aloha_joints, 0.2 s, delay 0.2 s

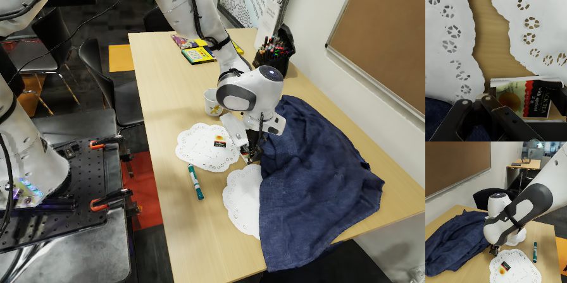R joints 25 55 -27 -102 43 146 -31, 625 -19 8, 0 1 -100, -4 100 1, 65. Camera 274 -465 654, 29 62 -73, 94 -34 8
[0.437, 0.960, -0.468, -1.778, 0.744, 2.552, -0.545, 0.74]

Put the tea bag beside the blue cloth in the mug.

[0.481, 0.876, -0.518, -1.801, 0.721, 2.438, -0.433, 0.55]
